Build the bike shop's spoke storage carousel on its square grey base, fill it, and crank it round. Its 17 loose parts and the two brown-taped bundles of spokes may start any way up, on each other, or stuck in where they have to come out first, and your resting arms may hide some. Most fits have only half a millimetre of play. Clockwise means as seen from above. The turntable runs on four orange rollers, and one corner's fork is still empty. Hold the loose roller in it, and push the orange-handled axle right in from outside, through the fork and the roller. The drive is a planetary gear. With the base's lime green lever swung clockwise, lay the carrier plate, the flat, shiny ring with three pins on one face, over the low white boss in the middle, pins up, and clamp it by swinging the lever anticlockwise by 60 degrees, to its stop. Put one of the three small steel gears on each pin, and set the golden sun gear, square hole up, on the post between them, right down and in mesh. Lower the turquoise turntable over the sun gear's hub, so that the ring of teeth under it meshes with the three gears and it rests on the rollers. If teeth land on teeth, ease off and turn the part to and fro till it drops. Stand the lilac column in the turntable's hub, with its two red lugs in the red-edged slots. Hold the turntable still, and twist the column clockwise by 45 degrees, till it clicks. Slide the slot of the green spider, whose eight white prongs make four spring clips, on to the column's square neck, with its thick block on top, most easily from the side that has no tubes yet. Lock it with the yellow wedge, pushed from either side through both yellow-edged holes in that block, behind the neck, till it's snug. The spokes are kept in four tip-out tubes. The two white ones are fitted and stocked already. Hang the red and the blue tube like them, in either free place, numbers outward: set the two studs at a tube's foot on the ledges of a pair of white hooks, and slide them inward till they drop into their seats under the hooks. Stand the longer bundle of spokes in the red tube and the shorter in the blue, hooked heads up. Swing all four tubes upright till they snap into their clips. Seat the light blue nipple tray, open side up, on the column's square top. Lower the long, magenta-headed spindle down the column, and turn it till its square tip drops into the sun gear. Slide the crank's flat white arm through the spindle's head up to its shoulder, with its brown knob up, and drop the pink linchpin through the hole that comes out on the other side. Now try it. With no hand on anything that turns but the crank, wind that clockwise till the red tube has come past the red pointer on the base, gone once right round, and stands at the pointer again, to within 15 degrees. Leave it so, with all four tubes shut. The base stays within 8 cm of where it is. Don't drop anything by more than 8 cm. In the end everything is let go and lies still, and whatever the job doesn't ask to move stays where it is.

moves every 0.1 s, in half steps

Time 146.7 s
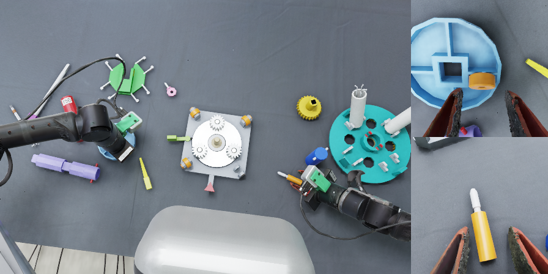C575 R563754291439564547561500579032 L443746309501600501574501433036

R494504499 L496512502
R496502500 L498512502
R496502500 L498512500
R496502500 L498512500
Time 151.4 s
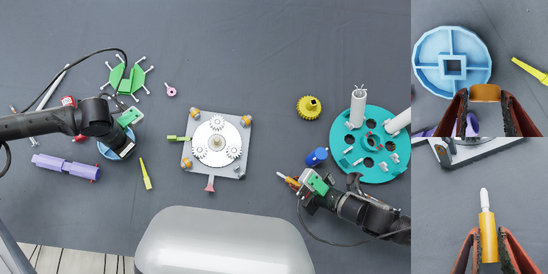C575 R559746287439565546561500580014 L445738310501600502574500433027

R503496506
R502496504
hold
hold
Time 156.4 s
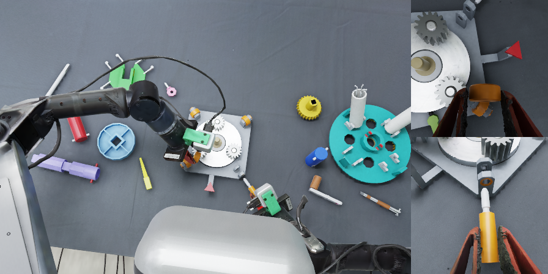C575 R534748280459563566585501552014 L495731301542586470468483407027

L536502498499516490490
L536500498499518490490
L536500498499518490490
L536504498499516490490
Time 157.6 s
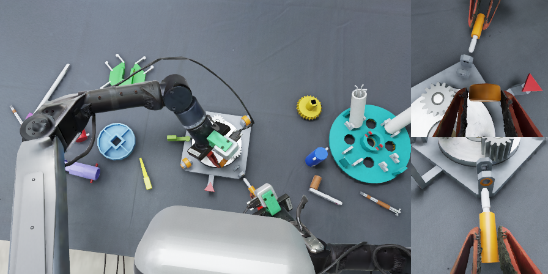C575 R534748280459563566585501552014 L512734299544576452433493426027

L522510497499512494490
L522510497499510494490
L522510497499510494490
L520510498500510496490
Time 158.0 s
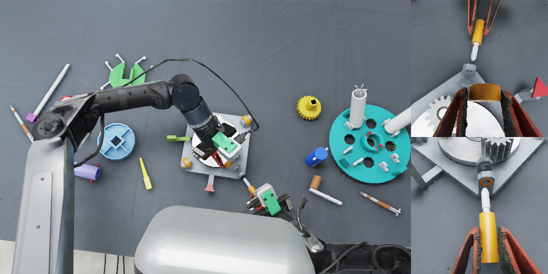C575 R534748280459563566585501552014 L516735298543574449427495432027

L518508498500508496490
L518506498500508496490
L510506501
L510506501500502498490
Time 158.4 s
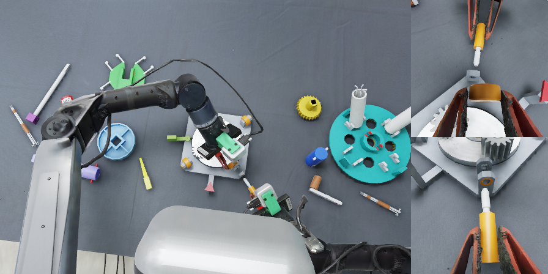C575 R534748280459563566585501552014 L518736298542573447424497435027

L510508499500502498490
L510508499500504498490
L510508499
L510508499500502498490
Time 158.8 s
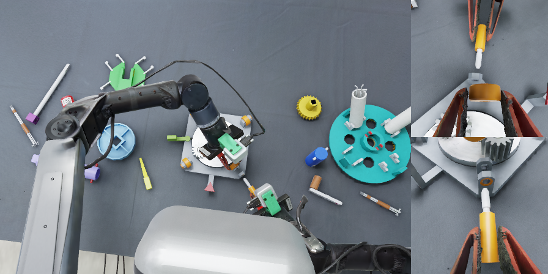C575 R534748280459563566585501552014 L519737297542573446422498437027

L508508499
L508508499498502498490
L510506499500504498490
L510506499
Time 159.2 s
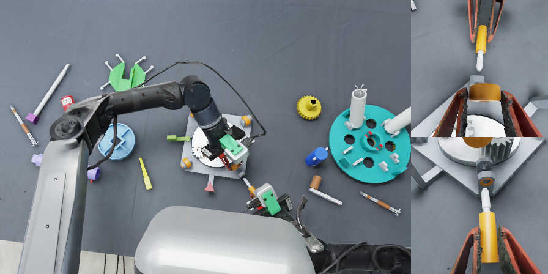C575 R534748280459563566585501552014 L521738297542572445421498438027

L510508499500504498490
L508508501
L510508499
L510506499500502498490
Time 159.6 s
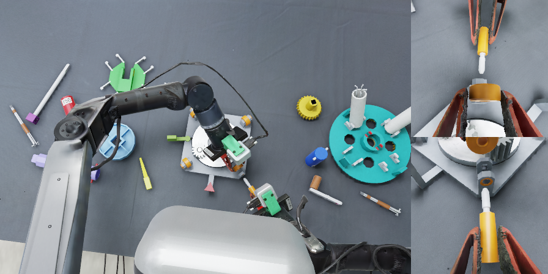C575 R534748280459563566585501552013 L522739297541572444420499440027

L506506499
L502504502
hold
hold
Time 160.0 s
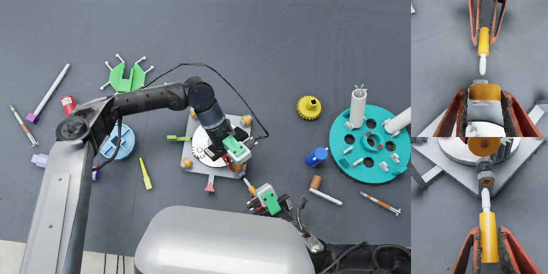C575 R534748280459563566585501552013 L522739296541571443420499440027

hold
hold
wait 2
L502504498
L502508498
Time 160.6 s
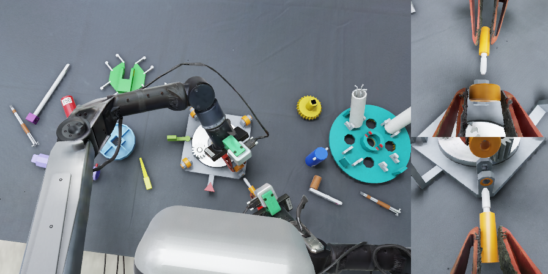C575 R534748280459563566585501552013 L522740297541571443420499440027

L504510498
L504510498
L504510498
L504510498502502500490
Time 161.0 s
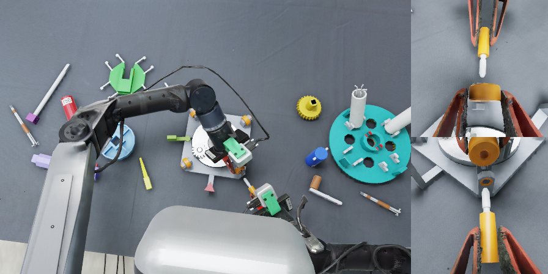C575 R534748280459563566585501552013 L523741295541571443420499440027

L502508500
L502506502
L500506502
L500506502
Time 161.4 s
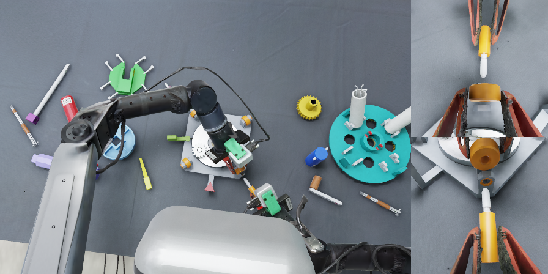C575 R534748280459563566585501552013 L523742295541571443419499441027

L500506502
L500508502
L498508502
L496510502
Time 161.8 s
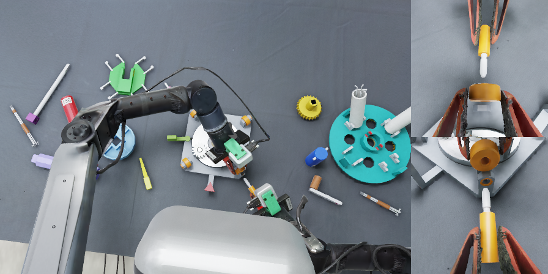C575 R534748280459563566585501552013 L523742295541571442419499441027

L496510502
L497512504
L496512502
L494514503
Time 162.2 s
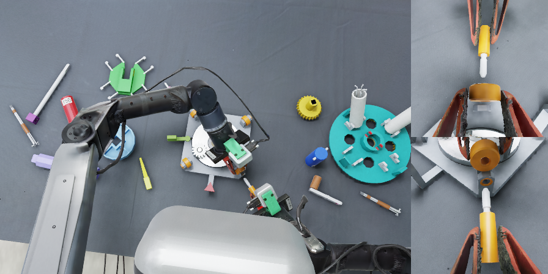C575 R534748280459563566585501552013 L523742295541570442419499441027

L494518503
L496520502
L496524502
L500500500500500500490
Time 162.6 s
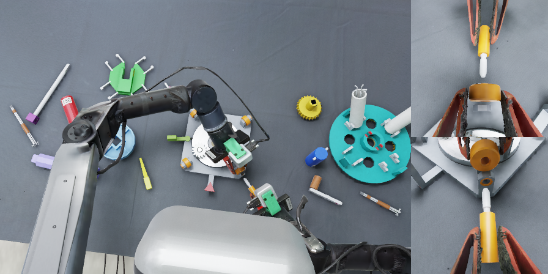C575 R534748280459563566585501552013 L523742295541570442419499442027

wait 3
L500500500
L500496502502498502490
L500496502
L498494504
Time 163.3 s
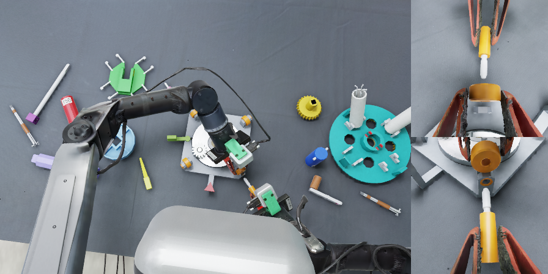C575 R534748280459563566585501552013 L524742295541571442419499442027

L495494509
L495494509
L497498506
L501502506
L498506504
L498508504
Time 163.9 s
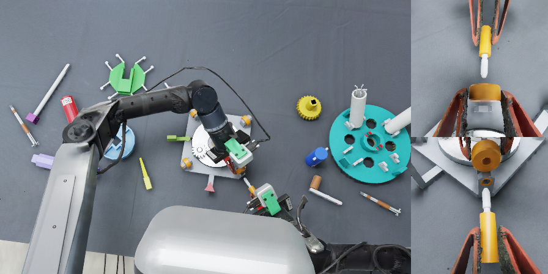C575 R534748280459563566585501552013 L524742295541571442419499441027

L499510506
L498512504
L497514504
L497514504
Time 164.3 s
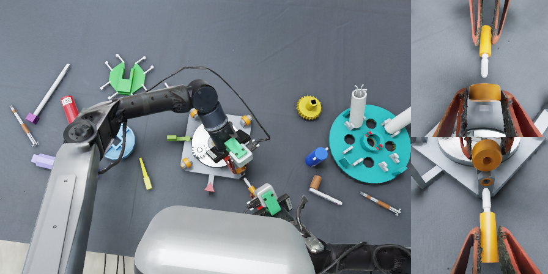C575 R534748280459563566585501552013 L524742296541570442419499442027

L495516505
L493518505
L500500500500500500490
hold
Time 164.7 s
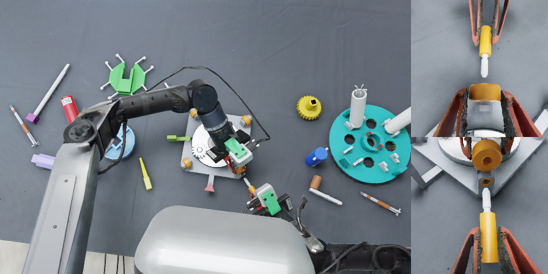C575 R534748280459563566585501552013 L524742296541570442419499442027

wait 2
L498498500
L498494500502498502490
L498494502
L497494504
L493494509
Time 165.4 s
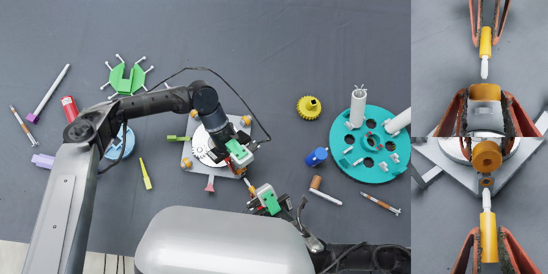C575 R534748280459563566585501552013 L524742295541571442419499442027

L493494509
L495498507
L498502504
L498506504
L498506504
L497510504
L497512504
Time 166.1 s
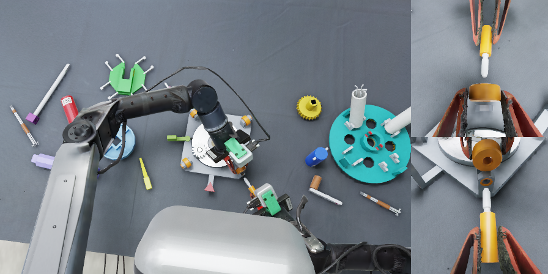C575 R534748280459563566585501552013 L524742296541570442419499441027

L497514504
L495514505
L495516505
L492518503
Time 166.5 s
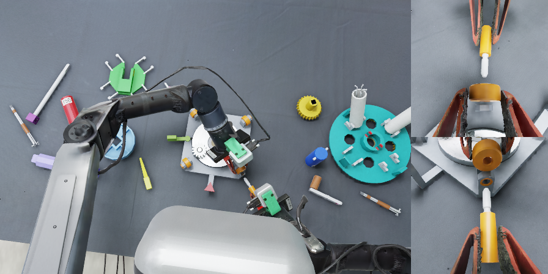C575 R534748280459563566585501552013 L524742296541570442419499442027

L492518503
L492518503502498504490
L494522503
L500500500500500500490
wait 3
L498498500502498502490
L498496500
L498496502
L497494504
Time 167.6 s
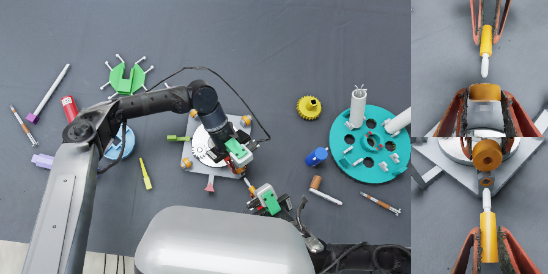C575 R534748280459563566585501552013 L524742296541571443419499441027

L493494507
L493494507
L495498505
L498502502
L500504502
L500504500
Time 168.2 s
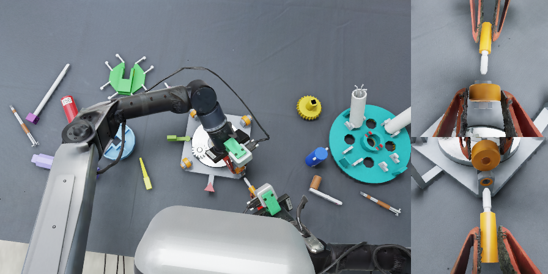C575 R534748280459563566585501552013 L523743296541571443419499441027

L500506502
L498506502
L498504504502500502490
L498502504
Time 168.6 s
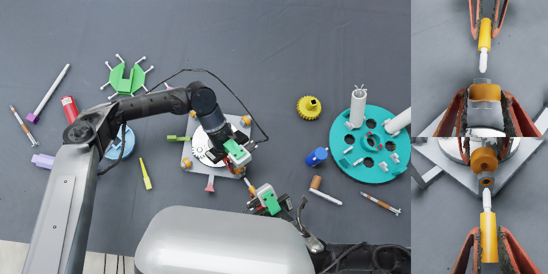C575 R534748280459563566585501552013 L523745296541571443419499441027

L498500504
L496500502
hold
L498500502
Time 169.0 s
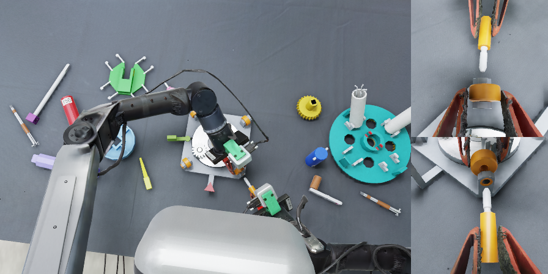C575 R534748280459563566585501552013 L523745296541572443419499441027

L498502504
L500504502
L500508504
L500508504
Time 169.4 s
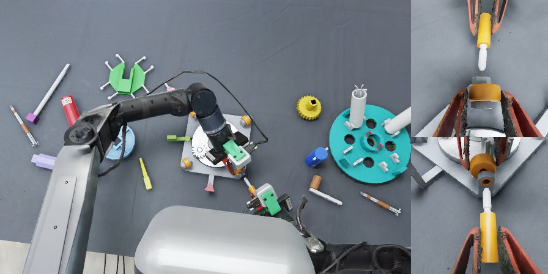C575 R534748280459563566585501552013 L523747296541572443419499441027

L500508504
L500506504
L501508506
L501506506
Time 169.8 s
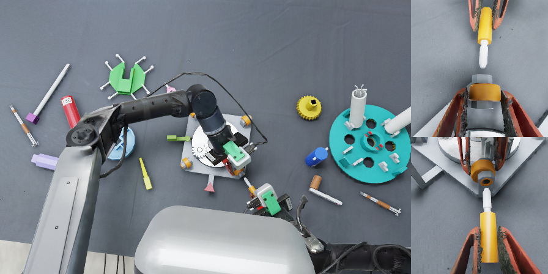C575 R534748280459563566585501552013 L523749296541572443419499441027

L500502504
L500498504
L500498504
L500498504
L500498504
L500498504
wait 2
L500498502
L500496502
L500494502
L502492502
L502492502
L502494502
L502494502
L500494502
L500494502
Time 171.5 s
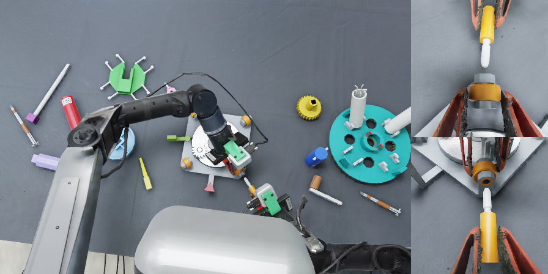C575 R534748280459563566585501552013 L523749296541572443419499441027

L502494502
hold
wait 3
R500500502500498500490
R500500504500494500490
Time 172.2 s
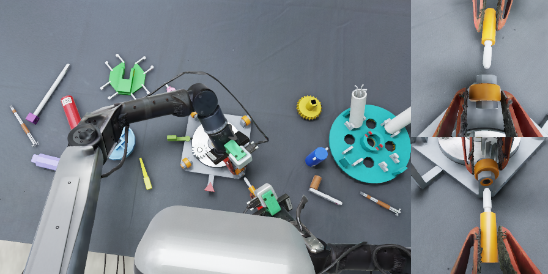C575 R534748280459563566585501552013 L524748296541572443419499441027

R503502508500490500490
R505502511500490498490
R512502513500492496490
R507500511
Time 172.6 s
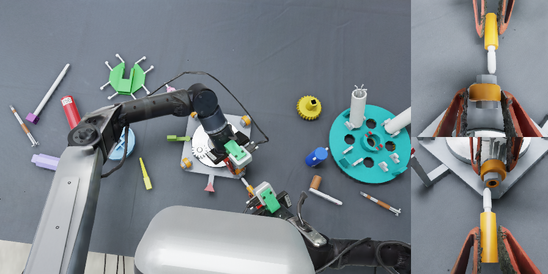C575 R533748281454564562581502558013 L524748296541572443419499441027

R505500507
R503500506
R500500504
R499500506
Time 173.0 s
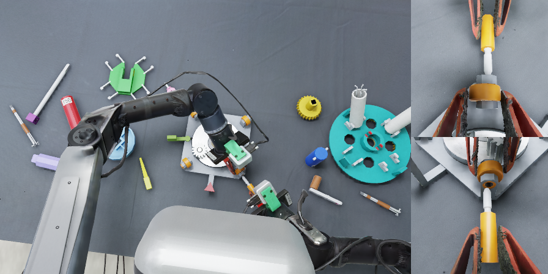C575 R533749282455564562581501558013 L524748296541572444419499441027

R499498508
R497498510
R495496509
R493494507502498502490
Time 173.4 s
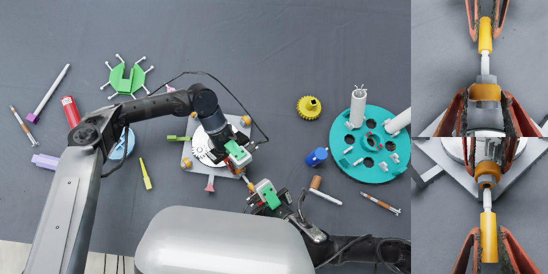C575 R533749283455564562582501558013 L524748296541572444419499441027

R491492507
R491490509504498502490
R491488509506498503490
R489488511506498503490
R489488511506498503490
R488488514
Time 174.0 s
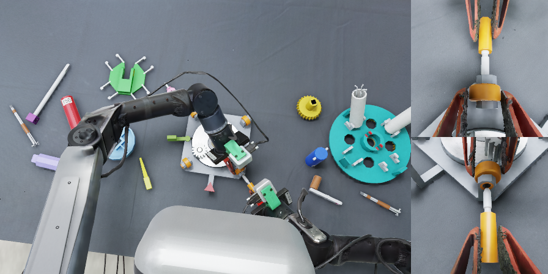C575 R533749283455564562582501558013 L524748296541572444419499441027

R486488516
R484490518504498502490
R500500500500500500490
R500500500
hold
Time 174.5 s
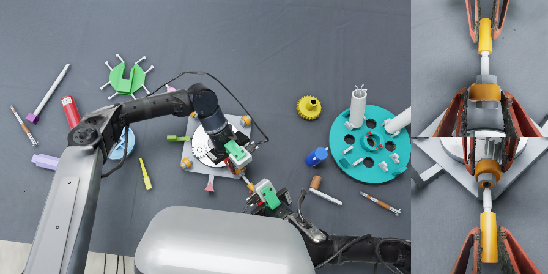C575 R533749283455565562582501558013 L524748296541572444419499441027

hold
hold
R500498500
R502498498502498502490
R503496496
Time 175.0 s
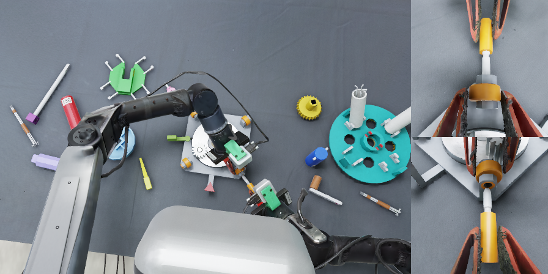C575 R533749282454564562581501558013 L524748296541572444419499441027

R503496496
R503494496
R503492496
R504496500
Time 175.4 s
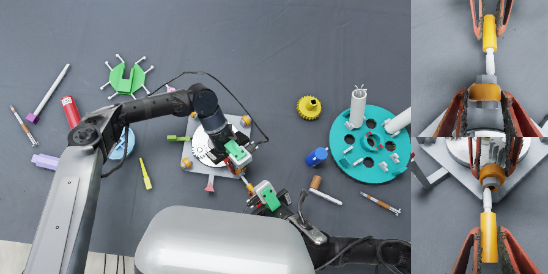C575 R532748282453563562581502559013 L524748296541572444419499441027

R505500505
R505502505
R501500506
R501500508
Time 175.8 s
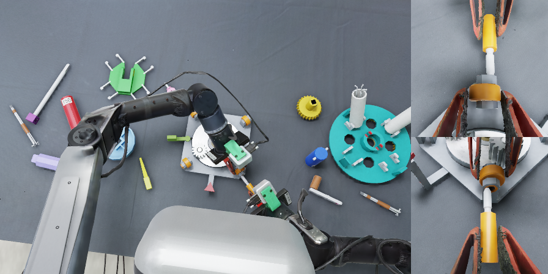C575 R532748282453563562581502559013 L524748296541572444419499441027

R501500510
R497500512
R497498510
R497496506502500500490
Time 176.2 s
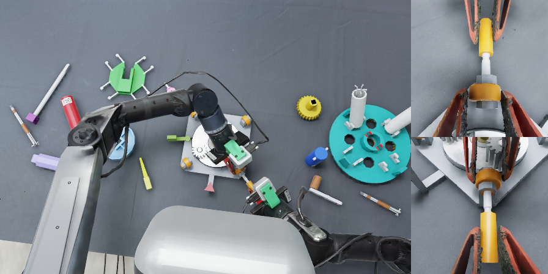C575 R532748284454563562581501559013 L524748296541572444419499441027

R498496504
R497494504
R495494505502498502490
R491492505
R493490507
R495490507
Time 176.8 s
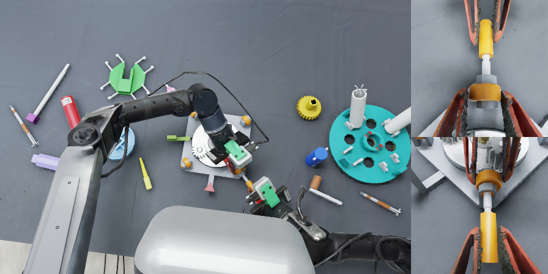C575 R532748284453563562581502559013 L524748296541572444419499441027

R493492509
R491494511
R490494513
R489494511
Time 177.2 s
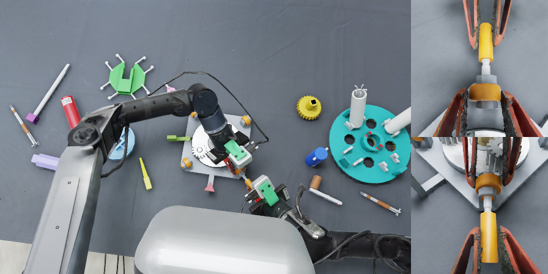C575 R531748285453563562581502559013 L523748296541572443419499441027

R493494509
R491496509
R491496511
R489496511500500500490
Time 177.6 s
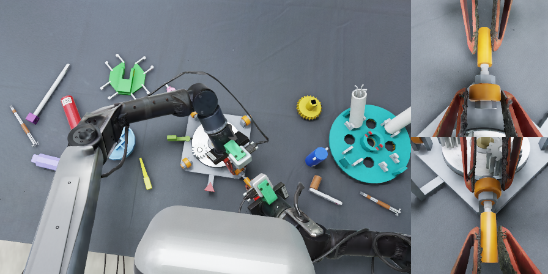C575 R531748286453563562581501559013 L523748296540572443419499441027

R491498511
R493498509
R493498507
R493500507
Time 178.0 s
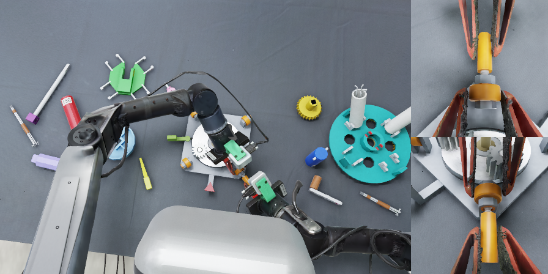C575 R530748287453563562581501559013 L523748296540572443419499441027

R493500509
R493500509498500498490
R495500507
R495498505
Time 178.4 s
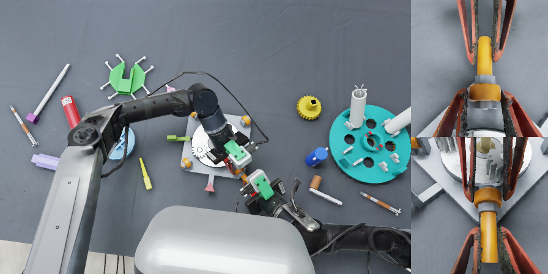C575 R529748288453563562581502559013 L523748296540572443419499441027

R493496507502500500490
R493494507
R491492509
R489490509504498502490
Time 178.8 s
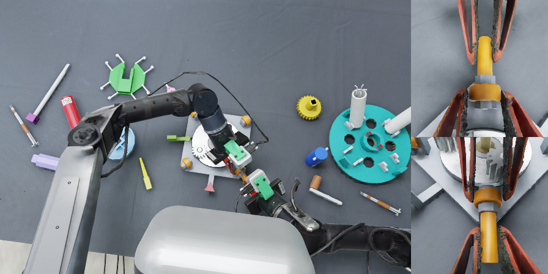C575 R529748288454564562581502559013 L523748296540572443419499441027

R487490512506498501490
R488488514506498503490
R486486514506498503490
R500500500500500500490
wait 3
R498498502500500500521 L500500500500500500520
R498498502500500500521 L500500500500500500520
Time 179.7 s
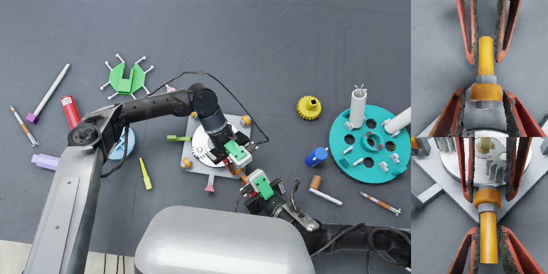C575 R529748289454563562581502559024 L524748296541572444419499441038

R498500500500500500516 L498500498498500500514
R500502500
hold
hold
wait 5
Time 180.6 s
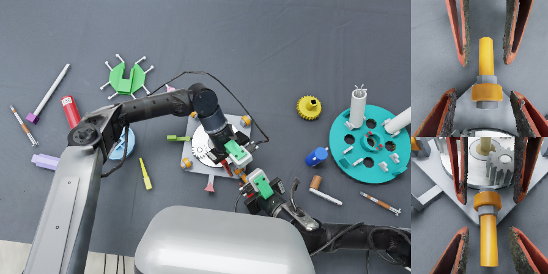C575 R529748289454563562581501559033 L524748296541572443419499441045

R510486487500500500514 L493486511500500500511
R521472475500500500514 L486470520500500500511
R524472479500500500508 L486462520502500500506
R525484493 L490464515
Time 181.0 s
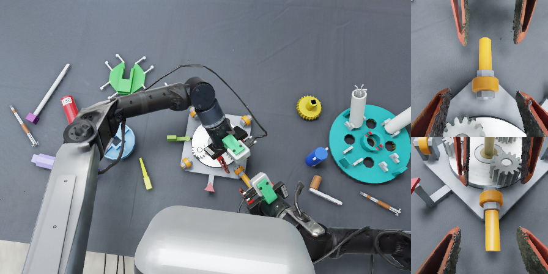C575 R530744286452563562580503560046 L522743299541571443419499441056

R518490502 L497466504
R514488502 L498468500
R514486502 L498466502
R514486502 L497468504
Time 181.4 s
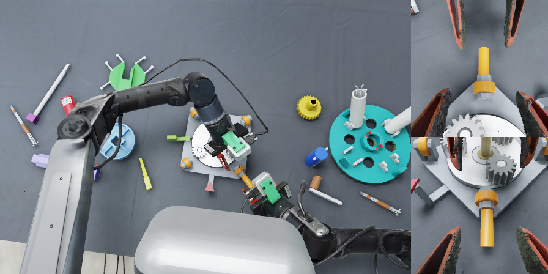C575 R531741286452563562580502560047 L522737299541571443419499441056

R515486504 L497468504
R512490503 L496474502
R527458525 L496438500
R542426547 L498400500
